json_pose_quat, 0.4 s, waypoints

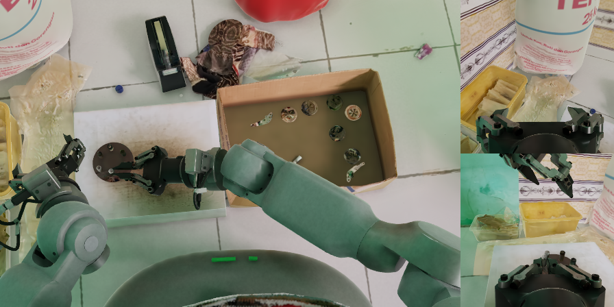R 365 251 147, 7 90 -44, 100 -4 7, 8. L 385 369 230, 60 43 -67, 59 -81 0, 96. Camera 114 15 1253, 26 1 -97, 2 -100 0
{"right": {"position": [0.365, 0.251, 0.147], "rotation": [0.344, -0.598, -0.601, -0.403], "gripper": 0.008}, "left": {"position": [0.385, 0.369, 0.230], "rotation": [0.124, -0.870, -0.283, -0.384], "gripper": 0.096}}

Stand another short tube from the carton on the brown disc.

{"right": {"position": [0.364, 0.254, 0.142], "rotation": [0.354, -0.630, -0.571, -0.389], "gripper": 0.000}, "left": {"rotation": [0.124, -0.870, -0.282, -0.384]}}
